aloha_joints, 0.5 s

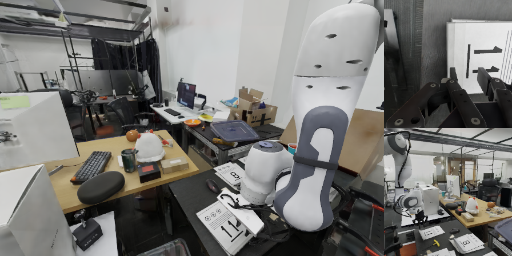R joints 32 46 -4 -136 8 186 115, 420 200 83, 8 -1 -100, 99 -8 8, 35. Camera 241 588 615, 72 -60 -36, -64 -77 0
[0.557, 0.802, -0.066, -2.367, 0.131, 3.247, 2.003, 0.40]

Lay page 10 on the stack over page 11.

[0.421, 0.825, -0.061, -2.295, 0.082, 3.201, 1.933, 0.40]
